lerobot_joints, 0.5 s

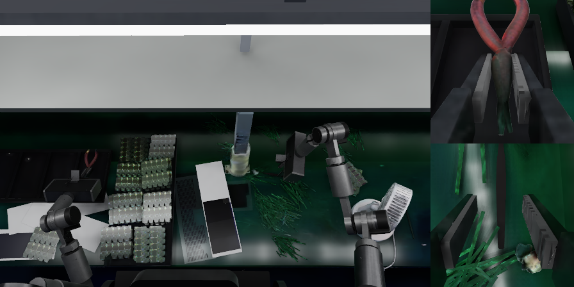R joints 153 -71 -118 -58 47 108 -63, 493 -290 54, 3 19 -98, 98 -17 0, 32. L joints -87 -106 80 -130 1 73 19, 482 442 78, 79 0 -62, 0 -100 0, 14. Camera 32 -43 1169, 46 0 -89, 0 -100 0
{"right_j1.pos": 153.4, "right_j2.pos": -71.2, "right_j3.pos": -117.7, "right_j4.pos": -57.8, "right_j5.pos": 47.2, "right_j6.pos": 108.0, "right_j7.pos": -63.4, "right_grip.pos": 35, "left_j1.pos": -86.6, "left_j2.pos": -106.3, "left_j3.pos": 79.7, "left_j4.pos": -129.8, "left_j5.pos": 0.7, "left_j6.pos": 72.8, "left_j7.pos": 19.0, "left_grip.pos": 16}

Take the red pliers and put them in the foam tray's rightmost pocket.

{"right_j1.pos": 152.4, "right_j2.pos": -71.3, "right_j3.pos": -118.2, "right_j4.pos": -56.1, "right_j5.pos": 47.1, "right_j6.pos": 105.4, "right_j7.pos": -64.9, "right_grip.pos": 35, "left_j1.pos": -84.4, "left_j2.pos": -106.2, "left_j3.pos": 79.0, "left_j4.pos": -125.8, "left_j5.pos": -0.7, "left_j6.pos": 66.6, "left_j7.pos": 19.9, "left_grip.pos": 0}
